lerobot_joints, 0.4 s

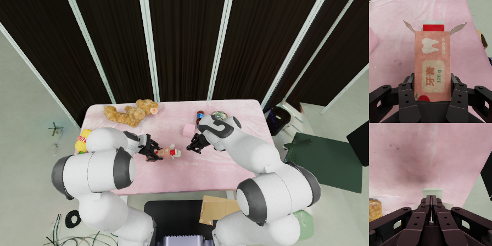R joints 19 -8 -4 -148 58 132 14, 401 -22 203, -5 65 -76, -100 -5 1, 1. L joints -17 -1 23 -153 -64 125 99, 387 148 134, 4 -74 -67, -100 -6 0, 43. Camera -116 16 1197, 57 0 -82, 3 -100 2
{"right_j1.pos": 19.1, "right_j2.pos": -8.4, "right_j3.pos": -3.8, "right_j4.pos": -147.8, "right_j5.pos": 58.0, "right_j6.pos": 131.8, "right_j7.pos": 14.3, "right_grip.pos": 2, "left_j1.pos": -16.5, "left_j2.pos": -1.3, "left_j3.pos": 22.6, "left_j4.pos": -152.9, "left_j5.pos": -64.2, "left_j6.pos": 125.4, "left_j7.pos": 99.4, "left_grip.pos": 51}

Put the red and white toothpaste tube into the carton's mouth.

{"right_j1.pos": 19.8, "right_j2.pos": -8.6, "right_j3.pos": -4.2, "right_j4.pos": -147.9, "right_j5.pos": 62.0, "right_j6.pos": 130.7, "right_j7.pos": 11.1, "right_grip.pos": 0, "left_j1.pos": -16.6, "left_j2.pos": -1.3, "left_j3.pos": 22.6, "left_j4.pos": -152.9, "left_j5.pos": -64.2, "left_j6.pos": 125.4, "left_j7.pos": 99.4, "left_grip.pos": 4}
